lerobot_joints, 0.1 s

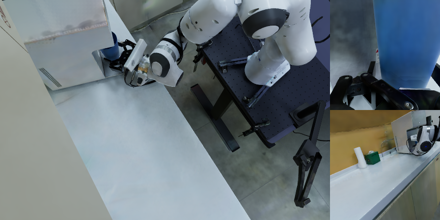R joints -12 27 -10 -124 -137 122 -17, 597 -374 78, 54 -83 -13, -84 -55 1, 88. Camera 674 239 1082, -14 -25 -96, -86 50 0
{"j1.pos": -12.4, "j2.pos": 27.0, "j3.pos": -9.5, "j4.pos": -124.4, "j5.pos": -137.3, "j6.pos": 122.3, "j7.pos": -17.0, "grip.pos": 100}

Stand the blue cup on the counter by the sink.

{"j1.pos": -12.1, "j2.pos": 26.7, "j3.pos": -9.6, "j4.pos": -124.8, "j5.pos": -137.3, "j6.pos": 122.2, "j7.pos": -16.9, "grip.pos": 100}
